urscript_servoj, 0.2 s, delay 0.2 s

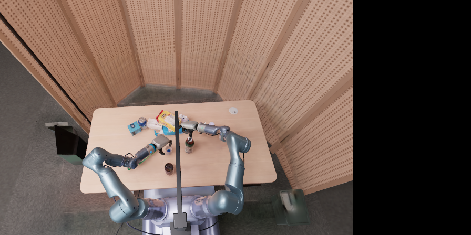R joints 78 -72 -9 -64 -109 43 84, 447 -47 248, -60 50 -63, 63 78 1, 86, tips -33 76 127, -47 151 132, -46 75 91, -54 66 71, -70 68 55. L joints -63 -69 -5 -108 49 39 25, 378 62 204, -24 -34 -91, 80 -60 1, 56, tips -3 86 126, 12 135 141, 18 75 88, 38 79 89, 57 85 84. Camera -104 -6 1432, 51 -1 -86, -4 -100 -2
servoj([1.3534, -1.2595, -0.1532, -1.1244, -1.8988, 0.7568, 1.4663]) # right
rq_move(37) # right
set_thumb([-0.033, 0.076, 0.127]) # right
set_index([-0.047, 0.151, 0.132]) # right
set_middle([-0.046, 0.075, 0.091]) # right
set_ring([-0.054, 0.066, 0.071]) # right
set_little([-0.070, 0.068, 0.055]) # right
servoj([-1.1041, -1.2021, -0.0898, -1.8790, 0.8499, 0.6838, 0.4278]) # left
rq_move(112) # left
set_thumb([-0.003, 0.086, 0.126]) # left
set_index([0.012, 0.135, 0.141]) # left
set_middle([0.018, 0.075, 0.088]) # left
set_ring([0.038, 0.079, 0.089]) # left
set_little([0.057, 0.085, 0.084]) # left

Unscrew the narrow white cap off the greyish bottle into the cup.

servoj([1.1112, -1.2847, -0.1556, -1.1085, -1.7640, 0.7788, 1.5211]) # right
rq_move(19) # right
set_index([-0.047, 0.150, 0.132]) # right
servoj([-1.5967, -1.1892, -0.1532, -1.6006, 0.5794, 0.1872, 0.4694]) # left
rq_move(113) # left
